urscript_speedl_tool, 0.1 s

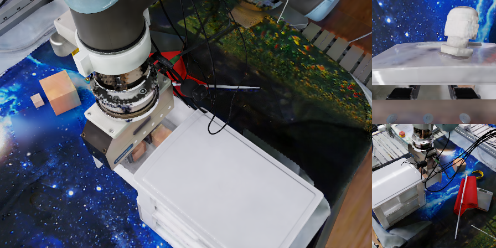R -60 619 302, 5 100 -4, 64 0 76, 40. Camera 754, 3 87 49, 100 -4 0

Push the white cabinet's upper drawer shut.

speedl(in_tool([0.001, 0.000, -0.055, 0.00, 0.00, 0.00]), a=5)
rq_move(160)
